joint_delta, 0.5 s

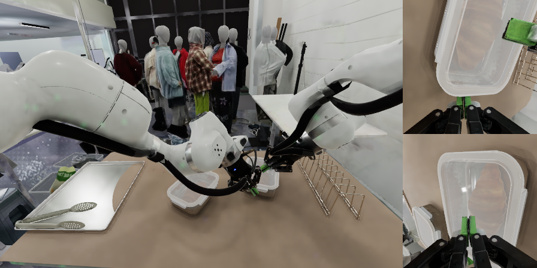R joints 18 2 -12 -136 67 139 -24, 537 -249 76, 23 64 -74, -26 -69 -68, 0. L joints -35 29 -18 -104 -29 155 -25, 443 -190 48, 0 -53 -85, 0 -85 53, 0. Camera -42 -42 504, 91 6 -42, 4 -100 -5

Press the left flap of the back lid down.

R496464496495447491486540 L516442493492501454551540
